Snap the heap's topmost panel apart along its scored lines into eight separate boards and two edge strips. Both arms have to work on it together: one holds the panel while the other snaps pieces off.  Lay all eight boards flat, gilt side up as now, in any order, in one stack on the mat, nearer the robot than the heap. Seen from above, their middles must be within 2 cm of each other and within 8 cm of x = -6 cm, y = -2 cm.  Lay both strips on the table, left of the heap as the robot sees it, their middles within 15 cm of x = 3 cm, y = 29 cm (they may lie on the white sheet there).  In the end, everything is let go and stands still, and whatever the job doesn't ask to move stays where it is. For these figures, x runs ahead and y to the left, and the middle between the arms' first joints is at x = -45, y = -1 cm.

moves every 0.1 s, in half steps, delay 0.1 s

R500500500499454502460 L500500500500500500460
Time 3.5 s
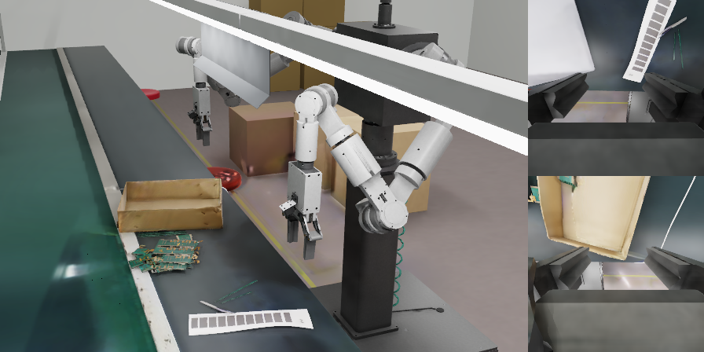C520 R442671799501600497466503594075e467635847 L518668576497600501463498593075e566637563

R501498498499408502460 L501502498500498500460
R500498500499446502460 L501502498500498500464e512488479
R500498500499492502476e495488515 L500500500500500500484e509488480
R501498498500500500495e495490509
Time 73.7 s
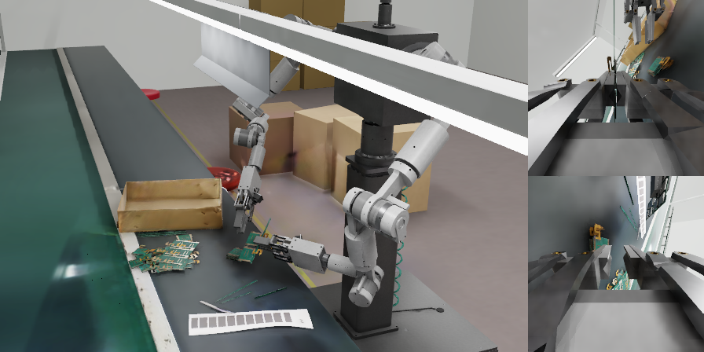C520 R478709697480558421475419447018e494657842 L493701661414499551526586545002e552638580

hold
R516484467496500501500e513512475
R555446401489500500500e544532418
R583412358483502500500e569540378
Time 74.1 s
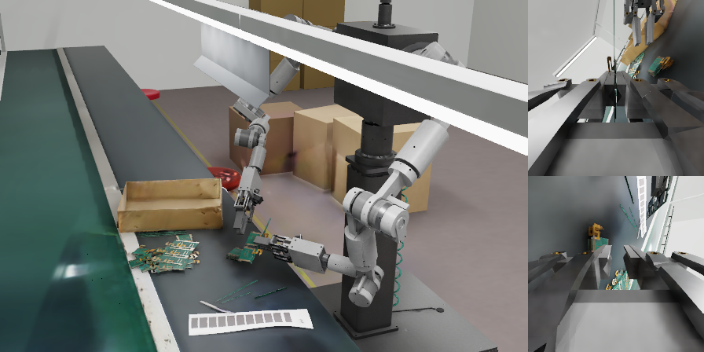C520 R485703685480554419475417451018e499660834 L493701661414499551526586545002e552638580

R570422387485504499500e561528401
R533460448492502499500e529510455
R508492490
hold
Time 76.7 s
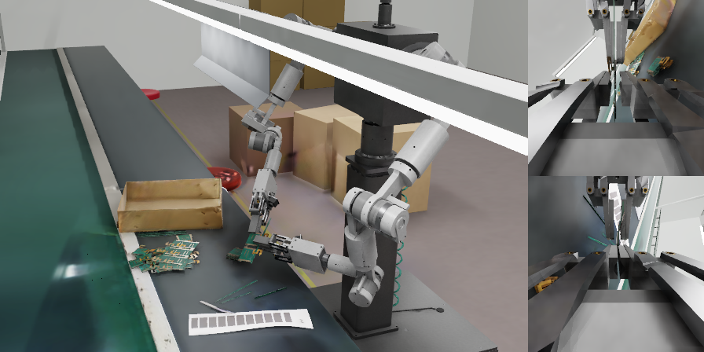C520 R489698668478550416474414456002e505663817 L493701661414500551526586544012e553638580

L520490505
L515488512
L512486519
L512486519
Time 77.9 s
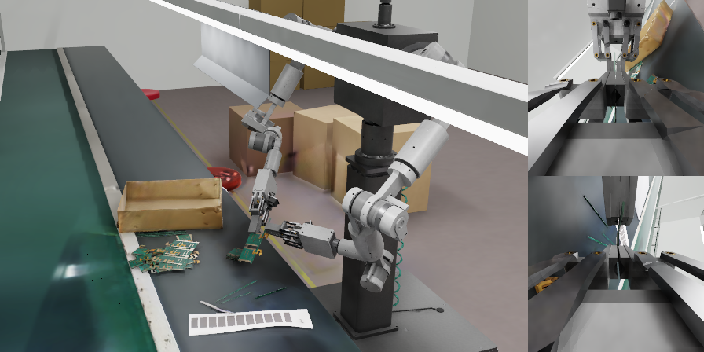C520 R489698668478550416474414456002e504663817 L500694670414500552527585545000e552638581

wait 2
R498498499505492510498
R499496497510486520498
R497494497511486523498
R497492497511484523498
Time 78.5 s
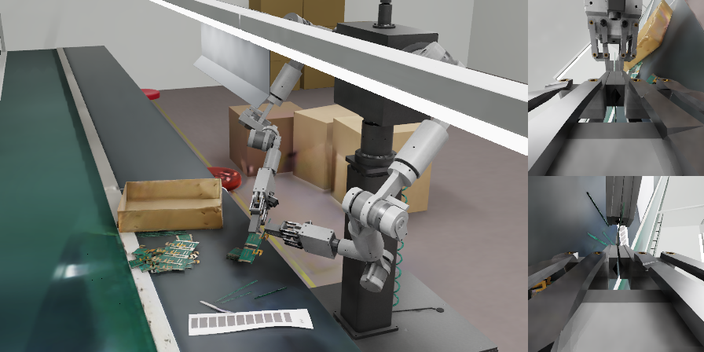C520 R489698667479552417487415450002e500661815 L500694670414500551527585544000e552638581

R497492497511484523498
R499494497511484523498
R499494497513484524498
R498494495511486523498
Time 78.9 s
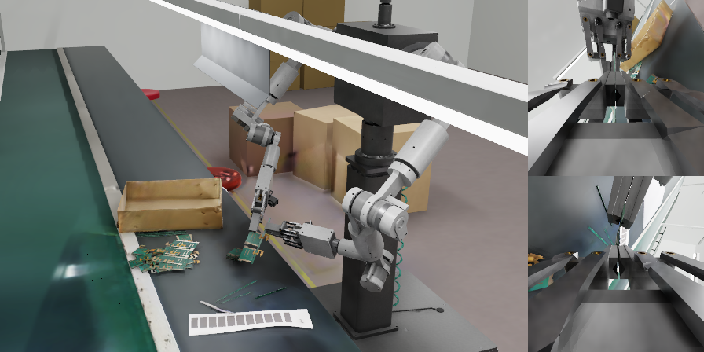C520 R489696667479556419508419442002e493658812 L500695670414500552527585544001e552638581

R496490501505492515498
R495488507
R495490509
R495492509
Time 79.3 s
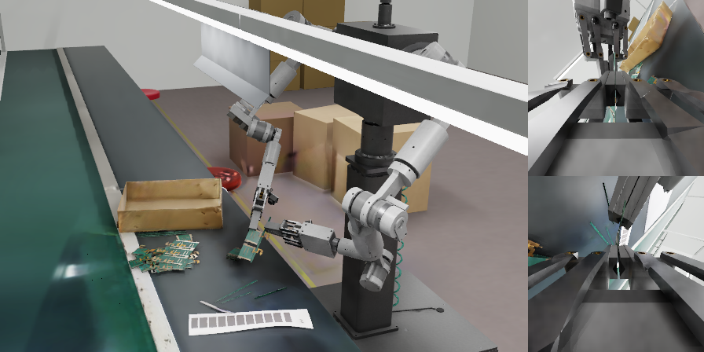C520 R489694667479556420515421441002e490656811 L500693671415499552526586545001e552638581

R495494507 L499502497
R496494505 L499502496
R498494506 L499502496
R498494506 L499502497
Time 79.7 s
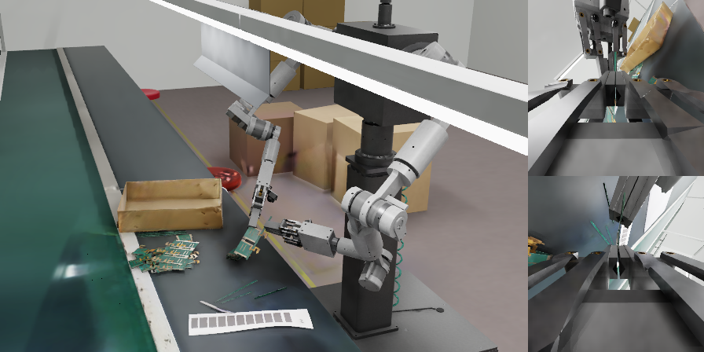C520 R488693669479556420516421440002e489656812 L500694670414500551526586544000e552638581

R499494504 L500500500
R499494504
R499496504
R499496504
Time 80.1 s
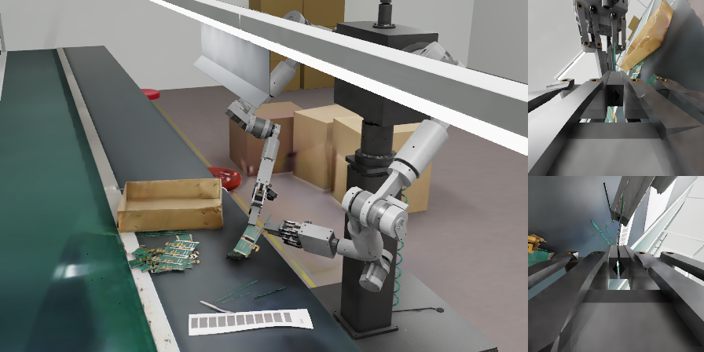C520 R488692670479556420516421440002e488656812 L500694670414500551526586544000e552638580

R499496504
R499496502
R499496502
R499496504
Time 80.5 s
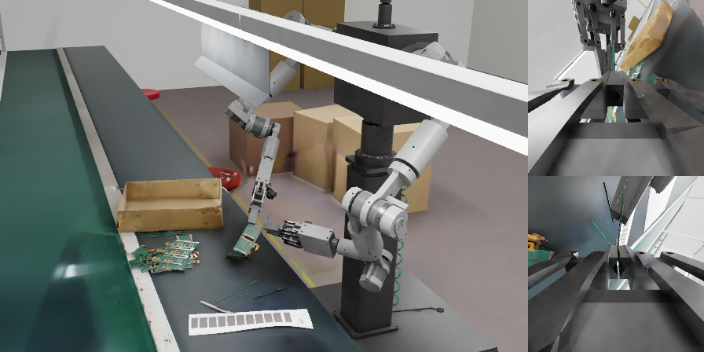C520 R488691670479556420516421440002e488656813 L500694670414500551526586544000e552638580

R497496503
R497498501
R499496502
R499496504
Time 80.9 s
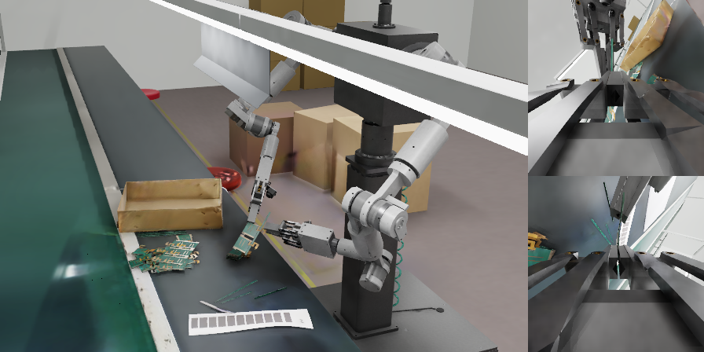C520 R488691671479556420516421440002e487655813 L500694670414500551526586544000e552638580

R499496504
R499496502
hold
hold
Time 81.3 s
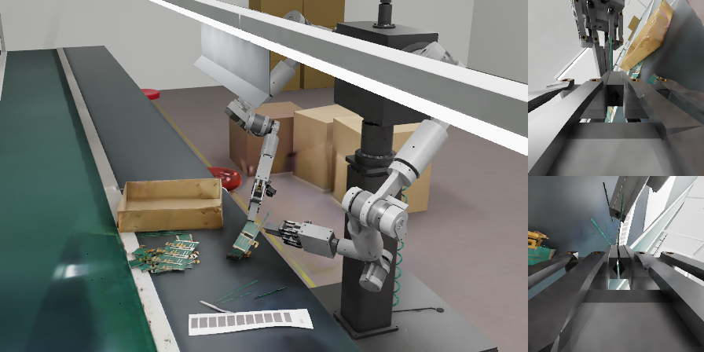C520 R488690671479556420516421440002e488656814 L500694670414500551526586544000e552638581

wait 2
R501508498496504488498 L500500500499500502514
R499516496491508478498 L500500500499500502514
R500520494490510475498 L500500500500500500514
R500520494490508475498
R501512496493504485498
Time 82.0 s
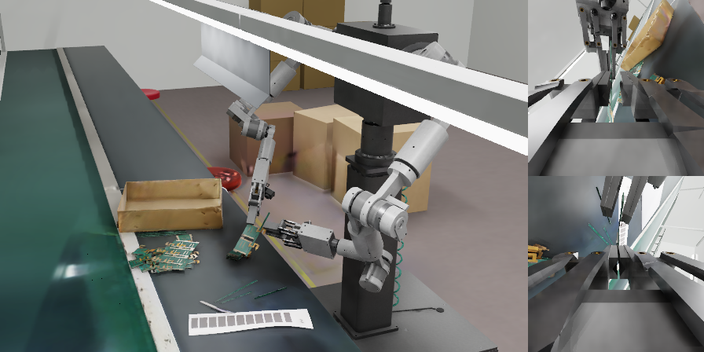C520 R488693670484554417499416446002e489657817 L500694669414499551526586544013e552638581

R499510497494506487499
R499512496493508483499
R501514498495506483499
R501506498496502492499
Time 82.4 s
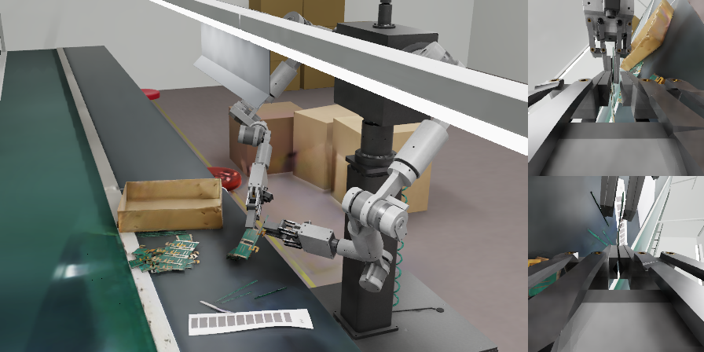C520 R487696669486552416487415450002e491658819 L500694669414499551526586544013e552638581

R501506498496504492498
R499508496496504488498
R501510496494504487498
R499508497495504490498
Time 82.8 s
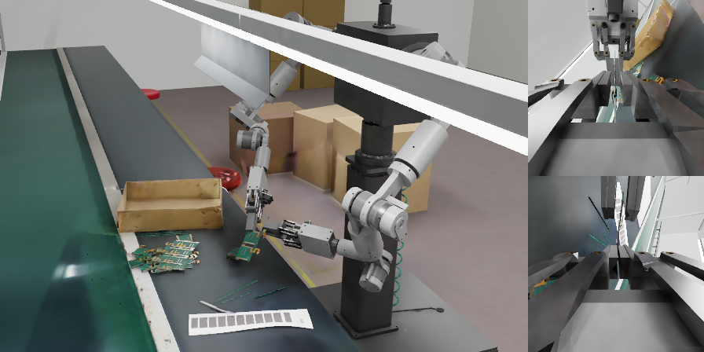C520 R487697668487550414479414453002e493659820 L500694669414499551526586544013e552638581

R500506500496504492498
R503502499
R505502498
R508500496
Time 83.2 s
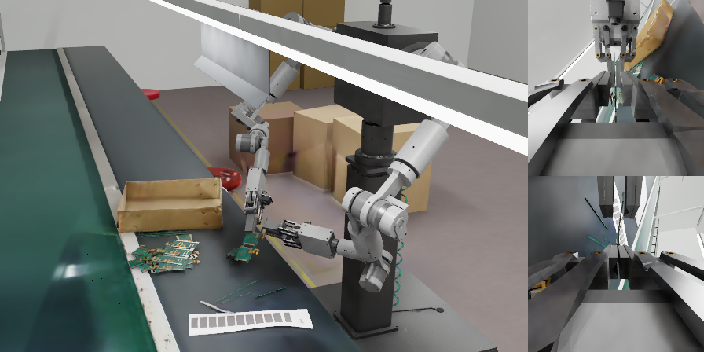C520 R487698669487549414476414455002e494659820 L500694669414499551526586544013e552638581

R506498496
R505500498
R504500499
R505500498
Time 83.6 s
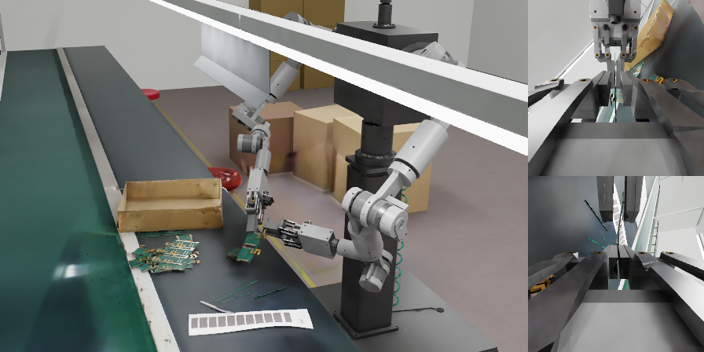C520 R488698668487549414476414455002e495659820 L500694669414499551526586544013e552638581

R503500497
R503500497
R505500498
R505498498
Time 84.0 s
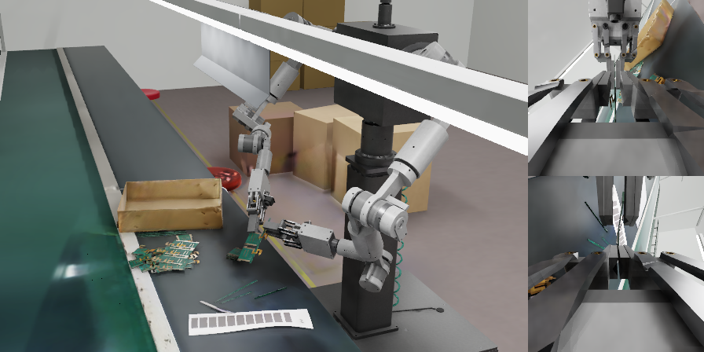C520 R489698668487549414476414455002e495660819 L500694669414499551526586544013e552638581

R504500499
R505500498
R505500498
hold
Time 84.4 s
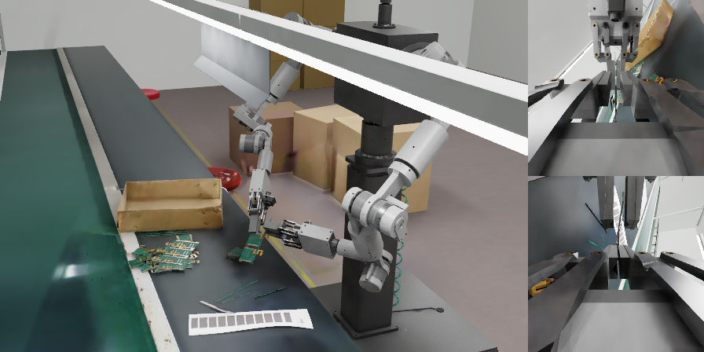C520 R490698667487549414476414455002e496660819 L500694669414499551526586544013e552638581

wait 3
R503500499
R506500496
R505500498 L500500500500500500487
L500500500500500500487
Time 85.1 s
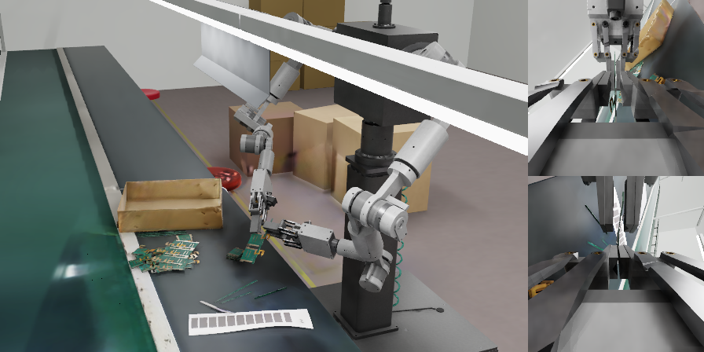C520 R491698667487549414476414455002e497660818 L500694669414499551526586544006e552638581

L500500500500500500494
hold
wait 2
R499496497505492510498
R497494497510486520498
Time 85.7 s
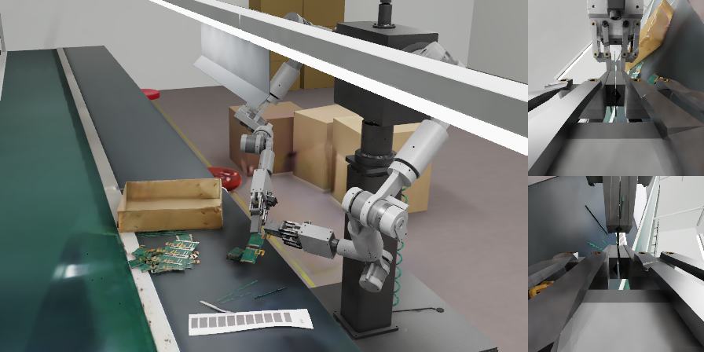C520 R491698667488550414479414453002e495659817 L500694669414500551526586544001e552638581

R495490496511484523498
R499492497511484523498
R498492495511484523498
R498492495510484525499
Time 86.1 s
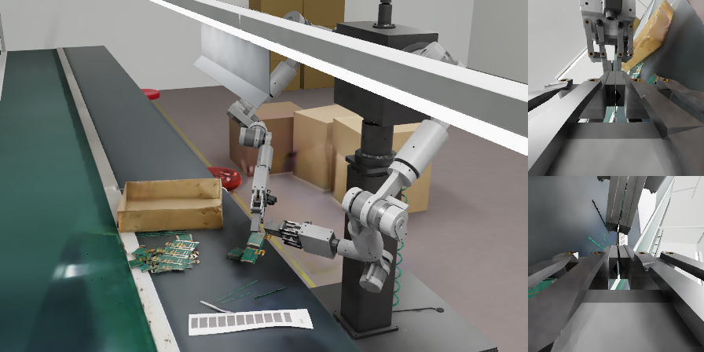C520 R491696666489555417499417445002e488655813 L500694669414499551526586545001e552638581

R498492495510484525499
R499494496511486523499
R497490501506492513499
R494488506
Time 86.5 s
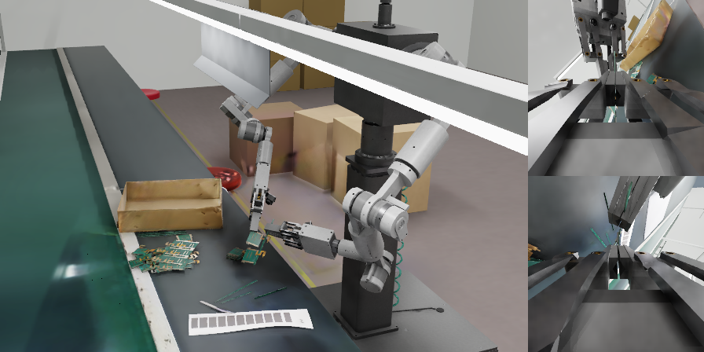C520 R490695665488559420517422440002e482652810 L500694669414500551526586544001e552638581

R493490508
R495492507
R496494505
R498494506
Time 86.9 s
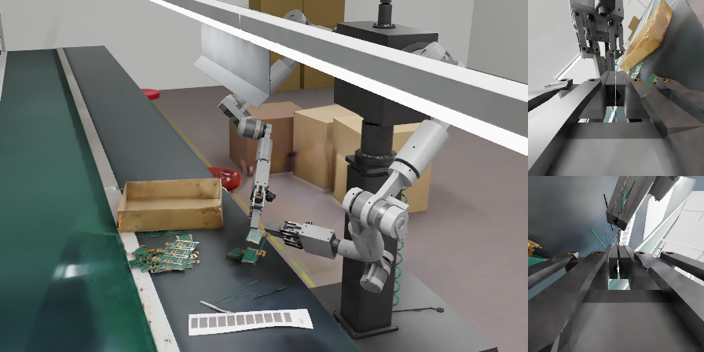C520 R490693667488559420517422440002e481651810 L500694669414500551526586544001e552638581

R498492506
R498494506
R499494504
R499494504
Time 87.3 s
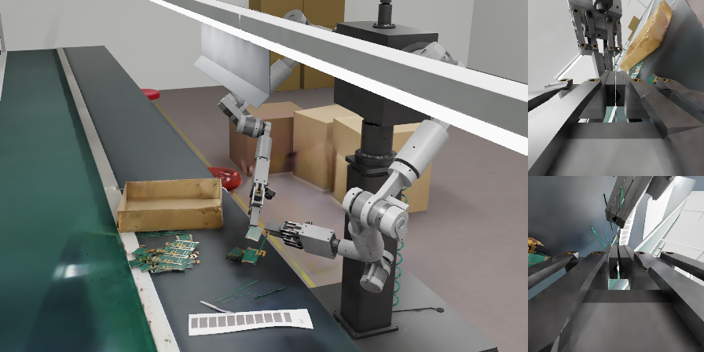C520 R489692668488559420517422440002e480651811 L500694669414500551526586544001e552638581

R499496504
R499496504
R499496504
R499496502
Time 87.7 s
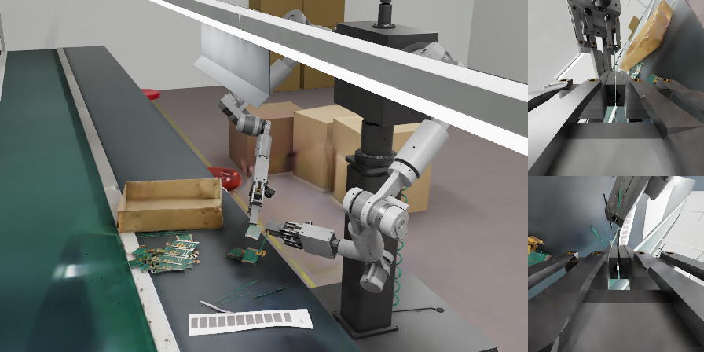C520 R489691669488559420517422440002e479650812 L500694669414500551526586544001e552638581

R499496502
R499496504
R499496504
hold
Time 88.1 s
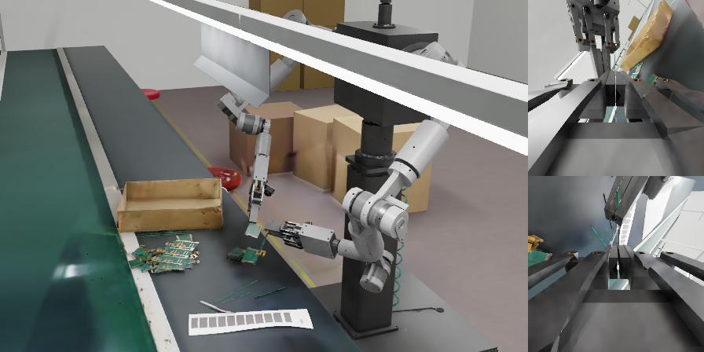C520 R489690669488559420518422440002e479650812 L500694669414500551526586544001e552638581

R499496502
R499496502
R497496501
R499498502
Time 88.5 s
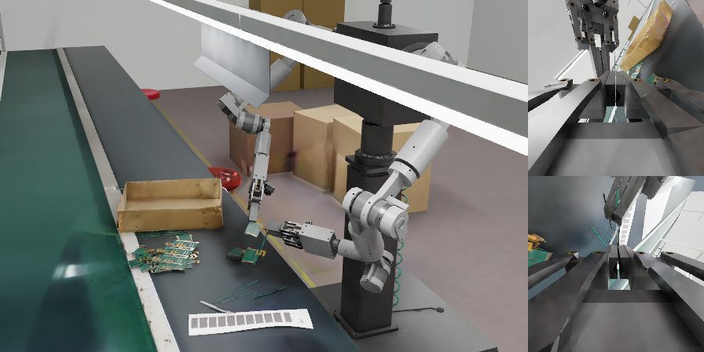C520 R489689670488559420518422440002e479650812 L500694669414500551526586544001e552638581

R499498502
hold
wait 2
R495514507499502496499e502502513
R484546526498508482498e504506542
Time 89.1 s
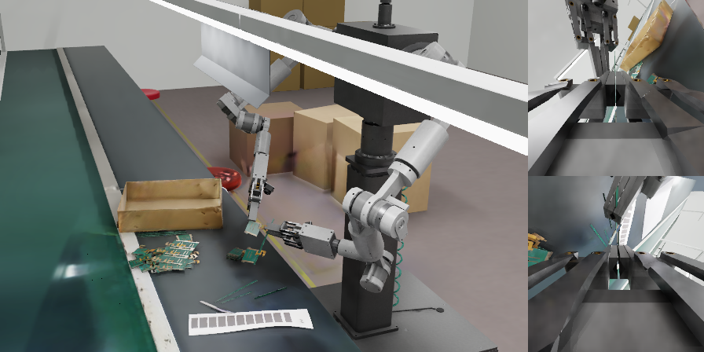C520 R488689670489559420517421440002e479650816 L500694669414500551526586544001e552638581

R469580552496514469498e505510574
R452598574496522464498e509508594
R439596587493526466498e513504596
R439578582493524472499e512500585
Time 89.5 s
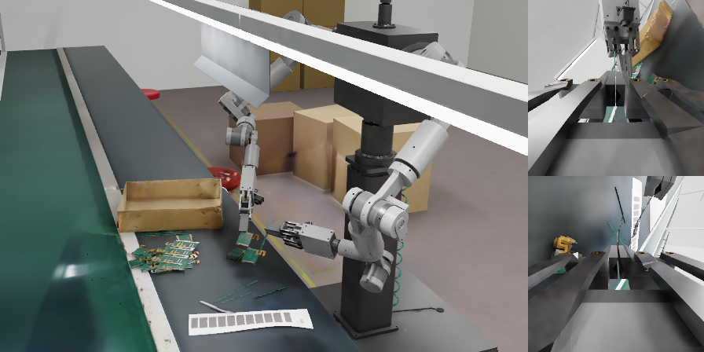C520 R478707684491557418488418444002e480651829 L500694669414500551526586544001e552638581

R456548557498518482499e509498552
R483520524500508494499e503498520
R497502503
hold
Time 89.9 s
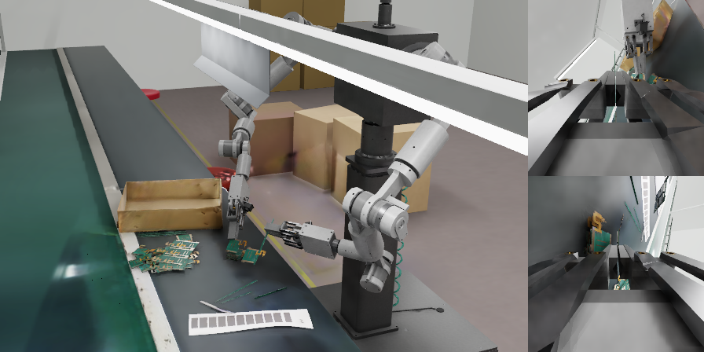C520 R473715692489558419477419446002e481651838 L500694669414500551526586544001e552638581

hold
hold
R500508500
R500516500
R502510501500500500514
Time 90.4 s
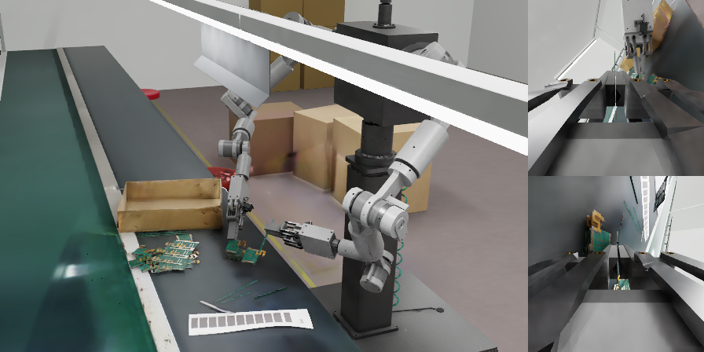C520 R472716692489558419476419446002e481651838 L500694669414500551526586544001e552638581

R502502501500500500512
R500500500500500500510
hold
hold
